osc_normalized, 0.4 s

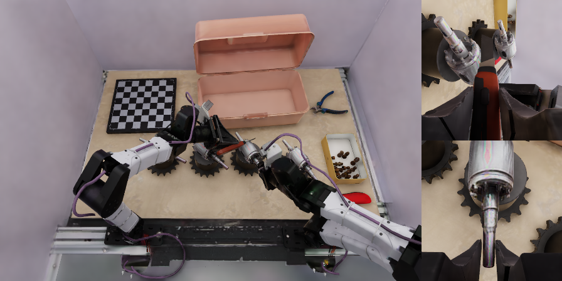R 199 -140 97, 68 39 -62, 52 -86 3, 16. L 285 -32 160, 29 -86 -42, -3 -44 90, 31. Camera -145 12 977, 47 3 -88, 2 -100 -3

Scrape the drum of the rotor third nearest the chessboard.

[0.000, 0.000, 0.000, 0.000, 0.000, 0.000, 1.00, -0.213, -0.150, -0.016, 0.005, 0.014, -0.155, 1.00]
